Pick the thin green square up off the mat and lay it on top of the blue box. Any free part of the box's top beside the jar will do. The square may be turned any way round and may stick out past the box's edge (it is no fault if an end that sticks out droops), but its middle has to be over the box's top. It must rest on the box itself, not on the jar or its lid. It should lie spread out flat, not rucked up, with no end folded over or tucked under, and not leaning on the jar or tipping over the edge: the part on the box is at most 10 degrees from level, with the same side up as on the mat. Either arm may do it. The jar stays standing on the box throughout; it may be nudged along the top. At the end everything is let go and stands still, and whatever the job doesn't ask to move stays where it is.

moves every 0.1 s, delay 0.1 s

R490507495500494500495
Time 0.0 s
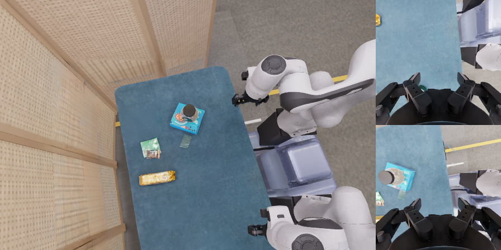C573 R565732342499600501600501507085e683650349 L573734216500600501600499507085e691649225

R481515491500488500495
R470523485500484500492
R463530483500483499495
R461533483500484498500
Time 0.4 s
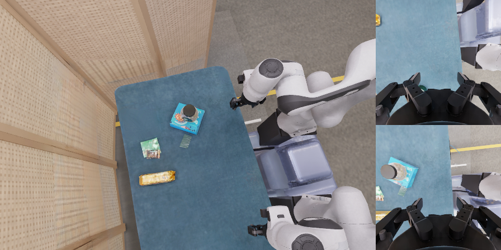C573 R561734340497600501599502517077e679648350 L573734216500600501600499507085e691649225

R459534483500485497495
R457533483500485498495
R457532483500485498500
R457532483500485498495
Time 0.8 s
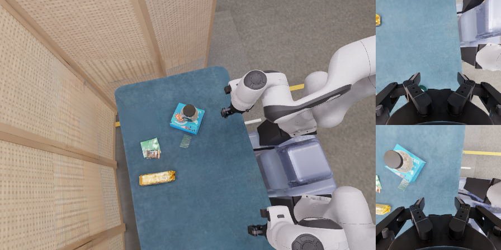C573 R551743334498600501595502531070e665643349 L573734216500600501600499507085e691649225

R457533483500485498495
R458532484499485498500
R457533484499485499496
R457534483499485499500
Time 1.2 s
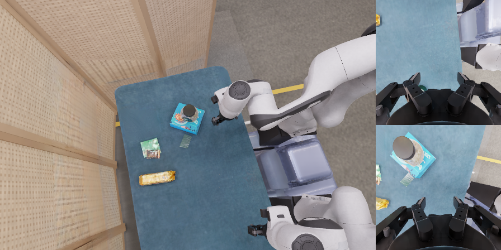C573 R540752329499600501590501545064e649641347 L573734216500600501600499507085e691649225

R458534483499486499500
R458535482500486499495
R458535481500486499495
R458535482499485499500
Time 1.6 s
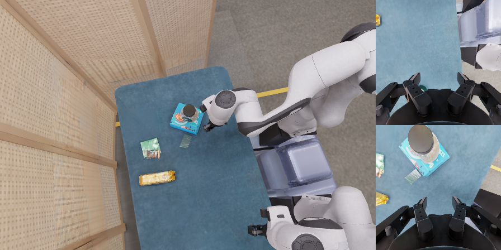C573 R530760324499600501582500557057e634642344 L573734216500600501600499507085e691649225

R458536482499485499495
R457537481499485499495
R458536481499486499500
R458537479499486500495
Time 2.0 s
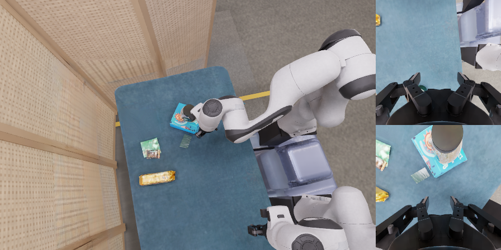C573 R520769320500600501573500568050e620646341 L573734216500600501600499507085e691649225

R458538479499485500495
R459537480499485500500
R459538481500485500495
R459539481500485500495
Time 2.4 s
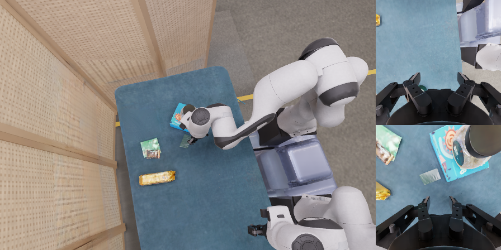C573 R510778314500600500563500577044e607652338 L573734216500600501600499507085e691649225

R461538483500486500500
R469530487500489500500
R473527490500489501500
R476523492501489501500
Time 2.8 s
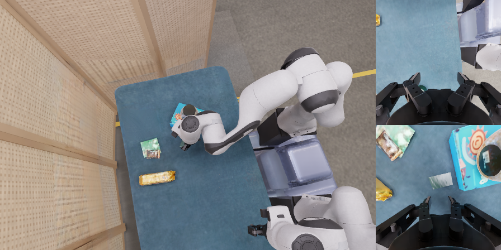C573 R502787310501600499554500584040e597660335 L573734216500600501600499507085e691649225

R478521493501489501500
R481519494500490501500
R483518495500491501500
R486516497500491501500
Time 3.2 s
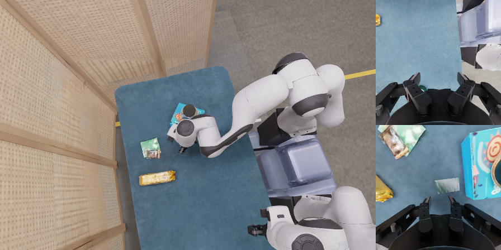C573 R497792307500600500546500589040e592664334 L573734216500600501600499507085e691649225

R488515498500491501500
R489514499500491501500
R490514499500491501500
R490514499500490501500
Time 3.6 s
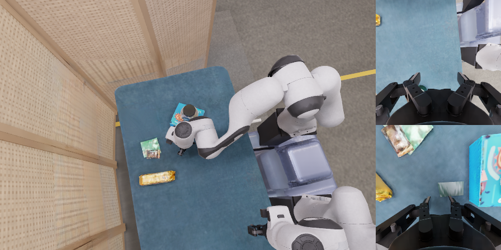C573 R495795306500600500539500592040e589667334 L573734216500600501600499507085e691649225

R492511500500492501500
R493509500500495501500
R494506501500497501500
R494505501
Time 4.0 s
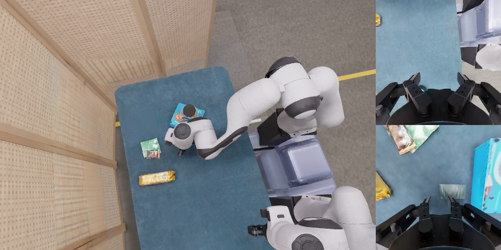C573 R494797306500600500534500594040e588668334 L573734216500600501600499507085e691649225

R495504501
R495504501
R496505501
R497504501
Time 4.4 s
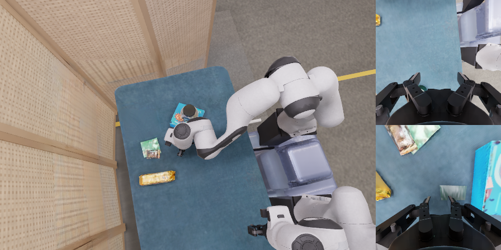C573 R494798306500600500532500595040e587669334 L573734216500600501600499507085e691649225

R498502500
hold
hold
hold
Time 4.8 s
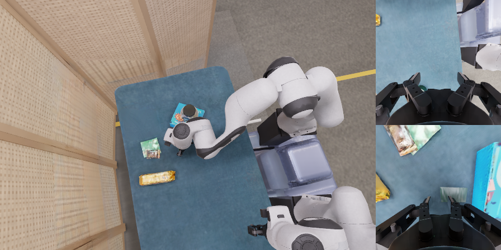C573 R493799306499600500532500595040e587670334 L573734216500600501600499507085e691649225

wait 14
R501502500
R499505500
R499506500
R498509500500501499500
R496512499
R496512499
R493513499500502500500
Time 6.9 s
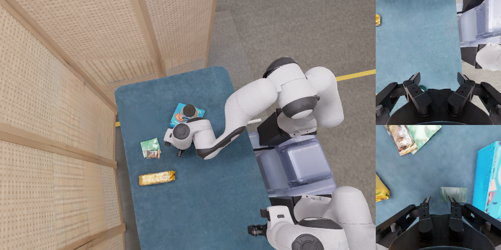C573 R493799306500600500532500595040e586670334 L573734216500600501600499507085e691649225

R491513498
R490512498
R491513498
R491514498
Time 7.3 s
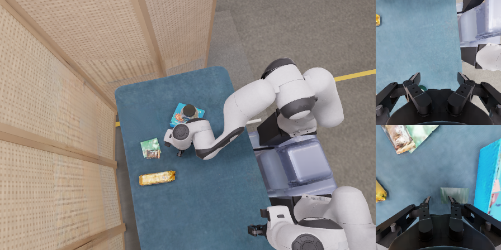C573 R493802306501600500532500595040e585671334 L573734216500600501600499507085e691649225

R492514498
R492514498
R492515498
R492514498
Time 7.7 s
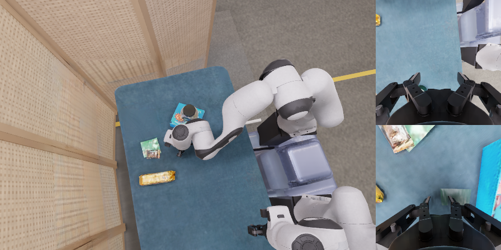C573 R493804306501600500532500595040e584673334 L573734216500600501600499507085e691649225

R492514498
R491515498
R491514498
R492517498
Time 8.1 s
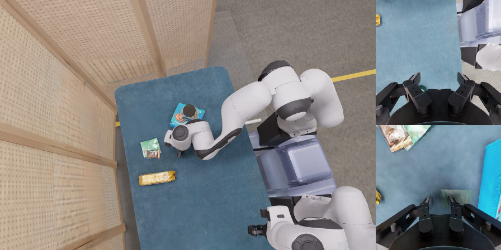C573 R493806306501600500532500595040e583674334 L573734216500600501600499507085e691649225

R500500500500500500500
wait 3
R500502500
R500504500
R500504500500500500461
R500504500500500500461
R500504500500500500464
R501506499500500500473
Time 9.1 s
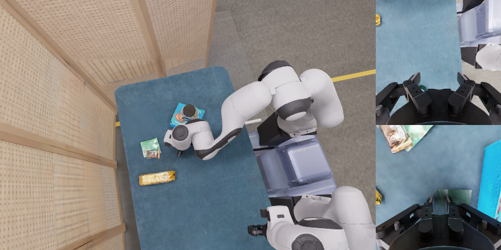C573 R492805306501600500532500595022e583674334 L573734216500600501600499507085e691649225

R501506499500500500482
R502507500500500499491
R502506500500500499491
R502506500500500499491
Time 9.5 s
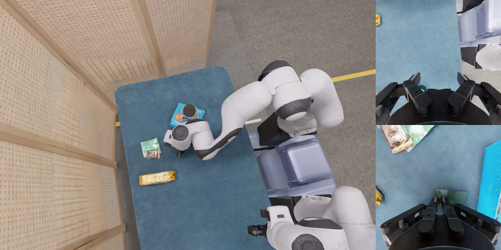C573 R492805306501600500532500595009e583674334 L573734216500600501600499507085e691649225

R502506500
R502506500
R502506500
R502506500
R502495500
R502484500
R500469502500492499491
R499455505500484499491
R494443511500478500491
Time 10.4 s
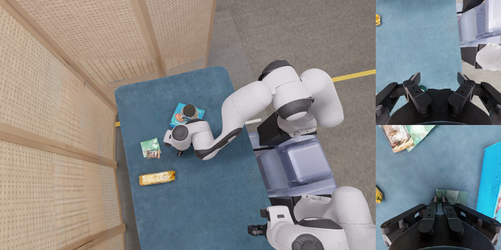C573 R492804306501600500529500596009e584673334 L573734216500600501600499507085e691649225

R489438518500475500491
R486444524500473500491
R485452526500473500491
R490468519499480499491
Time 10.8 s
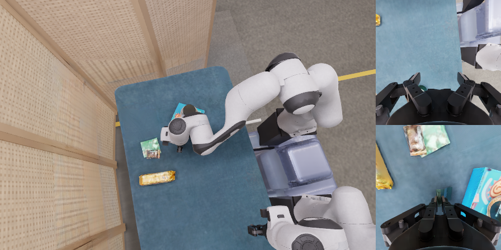C573 R489790311500600501505499600009e588668338 L573734216500600501600499507085e691649225

R495480510499488499491
R499488502500494499491
R500491498500497499491
R500491497
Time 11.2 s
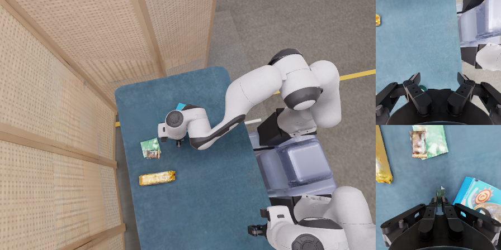C573 R487786315501600500493500600009e588666341 L573734216500600501600499507085e691649225

R500491498
R499491500
R499492501
R499494501
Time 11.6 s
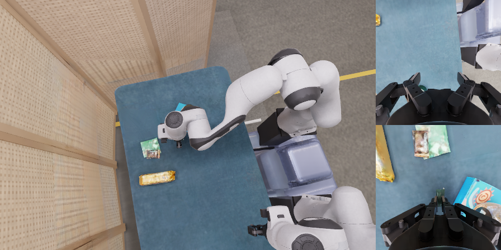C573 R487785314501600500491500600009e589666340 L573734216500600501600499507085e691649225

R500497501
hold
hold
hold
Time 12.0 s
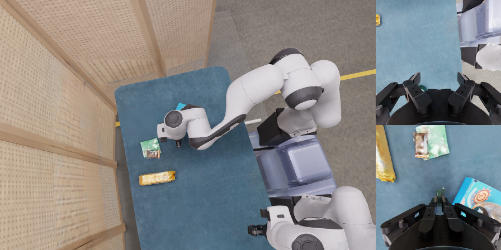C573 R487783315501600500491500600009e589666341 L573734216500600501600499507085e691649225

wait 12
R492491507500497501491
R485481513500495501491
R475469528500493501491
R468459540500493501491
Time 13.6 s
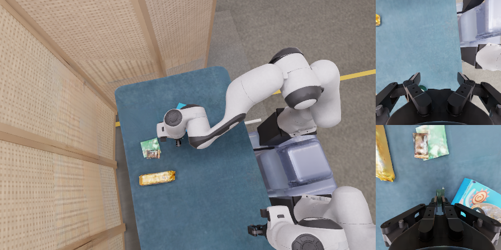C573 R486782317501600500488500599009e589666342 L573734216500600501600499507085e691649225

R469460545500493501491
R472466545499494500491
R477474542499494500491
R485484525499495499491
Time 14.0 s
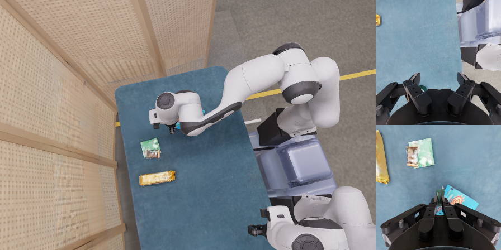C573 R478771331499600501482499598009e589666346 L573734216500600501600499507085e691649225

R486490524499495499491
R486494526499495499491
R483494533498495499491
R485496526498496499491
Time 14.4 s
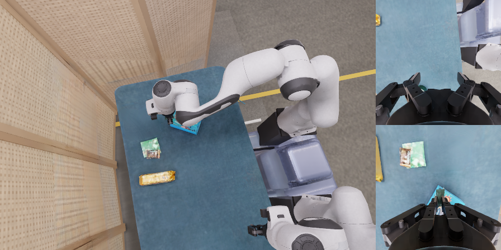C573 R475767341499600501478499597009e588666349 L573734216500600501600499507085e691649225

R485500530498496500491
R486504532499496500491
R487506536499495499491
R489516538499495499491
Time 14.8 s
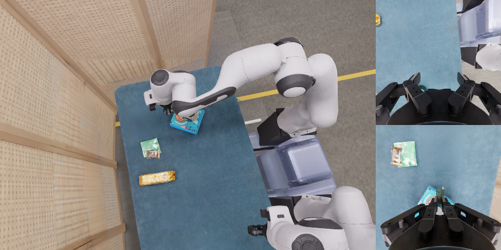C573 R472767352499600501474499596009e587668353 L573734216500600501600499507085e691649225

R490524537499494499491
R492530534499494500491
R494538519499494500491
R495544505499493501491
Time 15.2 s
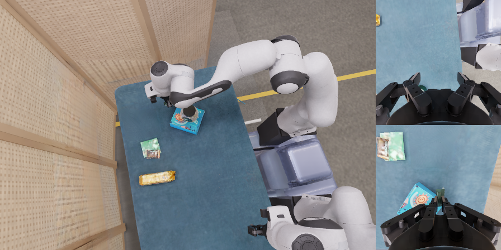C573 R472773363501600500469500595009e585671357 L573734216500600501600499507085e691649225

R495534496500494502491
R500525480500494502491
R506516469501493502491
R506508471501494502491
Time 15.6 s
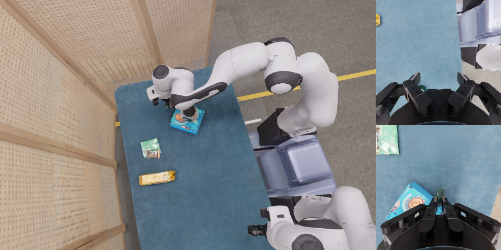C573 R473784363501600498464502593009e582675359 L573734216500600501600499507085e691649225

R511505466501496502491
R515503464
R514500473
R516501471
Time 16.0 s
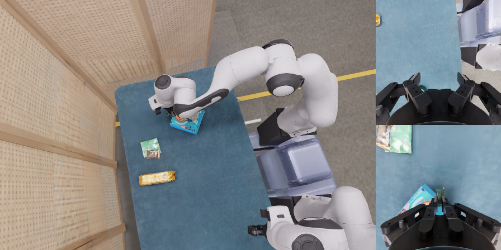C573 R475787353501600498459503591009e582674356 L573734216500600501600499507085e691649225

R516501472502501501491
R513501478502502501491
R512501479502502502491
R510501482502502502491
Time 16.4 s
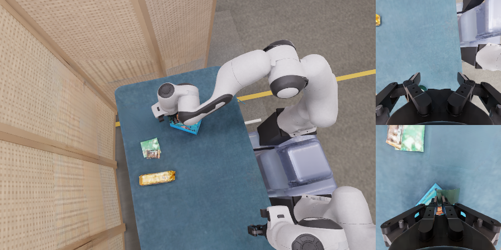C573 R479789344502600498459503591009e584672353 L573734216500600501600499507085e691649225

R510500483502502502491
R508499488502502502491
R507498489502502502491
R506498491502502502491
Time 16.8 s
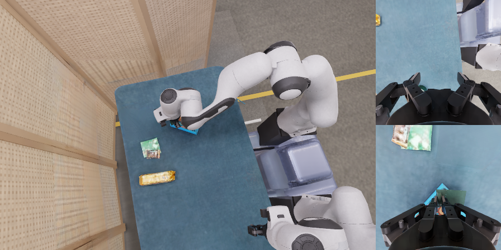C573 R481790340502600498459502591009e584671352 L573734216500600501600499507085e691649225

R505498491
R505498491
R504497492
R504497492
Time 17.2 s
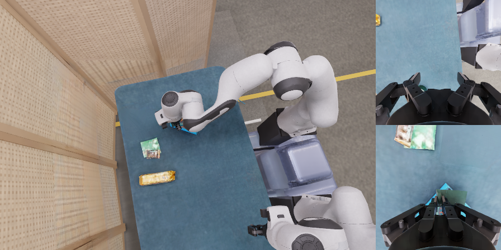C573 R483791337502600499459502591009e585670351 L573734216500600501600499507085e691649225

R504497492
R503497494
R502496496
R501496498
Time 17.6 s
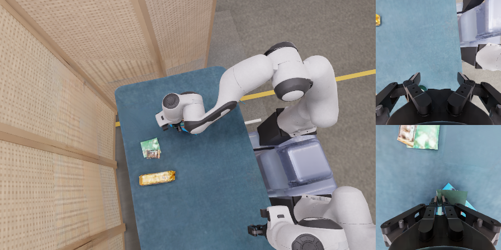C573 R484791335502600499459502591009e585670350 L573734216500600501600499507085e691649225

R500496499
R500496499
R500496499
R501497499
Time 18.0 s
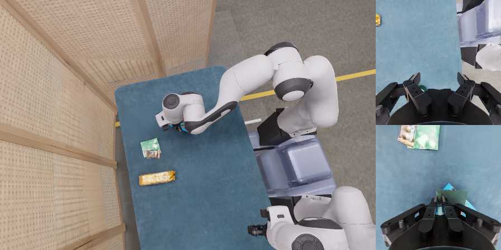C573 R483791335501600499459501591009e585670350 L573734216500600501600499507085e691649225

R501497500
R501499501
R500500502
R500501502
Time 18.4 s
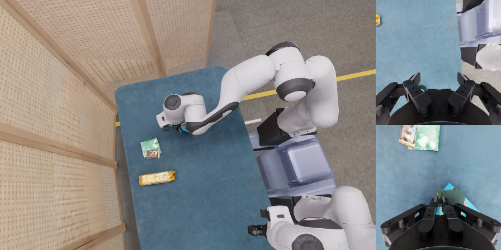C573 R484790334500600500460500592009e586669349 L573734216500600501600499507085e691649225

hold
hold
hold
hold
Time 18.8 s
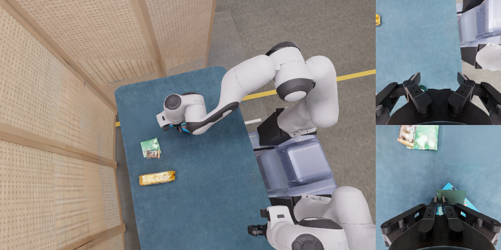C573 R484790335500600500460500592009e586669349 L573734216500600501600499507085e691649225

hold
R499500499500499500515
R499500500500499500515
R499500500500499500514
R499500500499500500506
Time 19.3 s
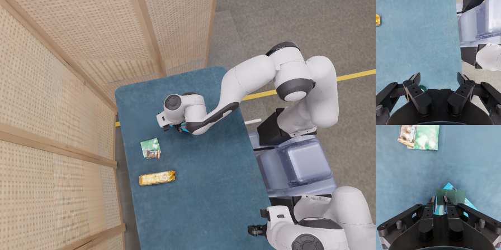C573 R484790335500600500460500592021e586669349 L573734216500600501600499507085e691649225

hold
hold
hold
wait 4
R499490499
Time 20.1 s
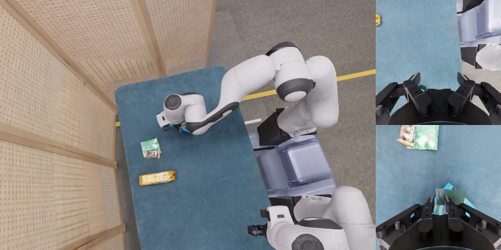C573 R484790335500600500460500592024e586669349 L573734216500600501600499507085e691649225

R498480498
R496461496499499500521
R494444495499499499521
R492432493500500498538
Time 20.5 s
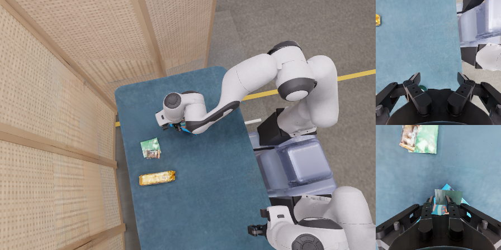C573 R482785335498600500460499592032e588667349 L573734216500600501600499507085e691649225

R489427491500500498529
R488433490499500498540
R488441490499500497532
R493463493499500497523
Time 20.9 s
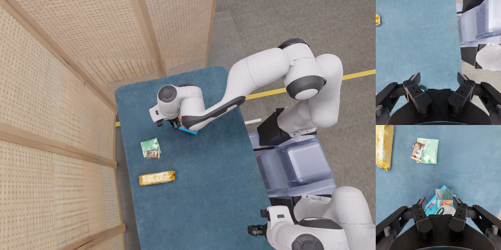C573 R478765333497600500460499592067e592663348 L573734216500600501600499507085e691649225

R497482495499500497514
R501496495499500497506
R503502496499500497500
R503502495499500497500
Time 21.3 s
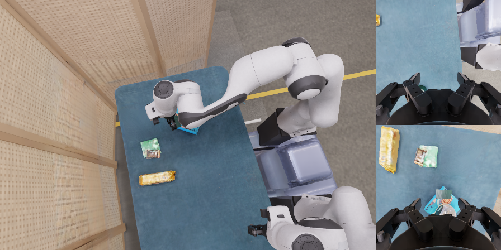C573 R476757333497600500460499592085e592662348 L573734216500600501600499507085e691649225

R503502495499500497500
R502502496
R500501497
R498500498
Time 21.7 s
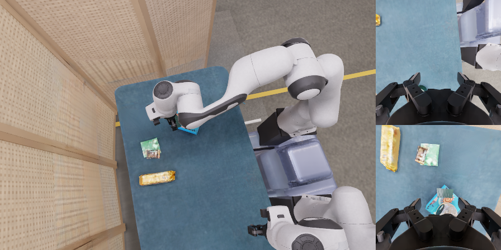C573 R477758332499600499460500592085e592662348 L573734216500600501600499507085e691649225

R498500499
hold
hold
hold
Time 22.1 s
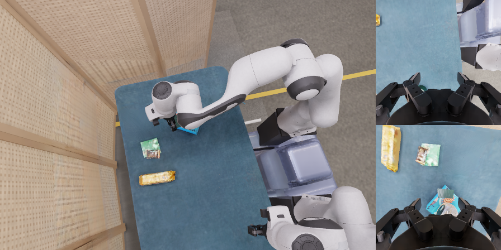C573 R477758332500600499460501592085e592663348 L573734216500600501600499507085e691649225

hold
hold
hold
hold
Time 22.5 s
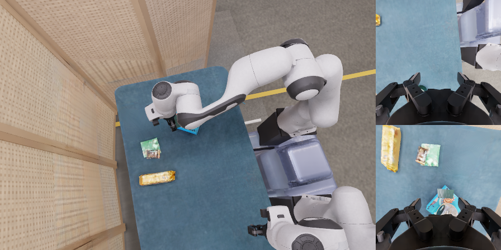C573 R477758332500600499460501592085e592663348 L573734216500600501600499507085e691649225

hold
hold
hold
hold
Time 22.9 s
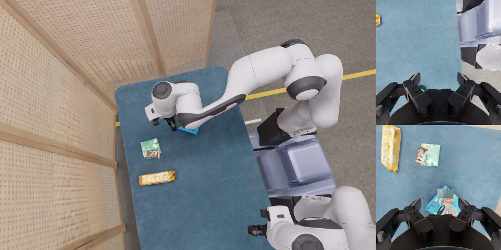C573 R477758332500600499460501592085e592663348 L573734216500600501600499507085e691649225

hold
hold
hold
hold
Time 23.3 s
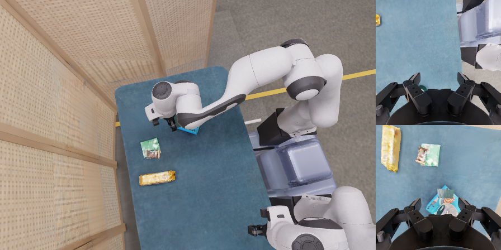C573 R477758332500600499460501592085e592663348 L573734216500600501600499507085e691649225

done
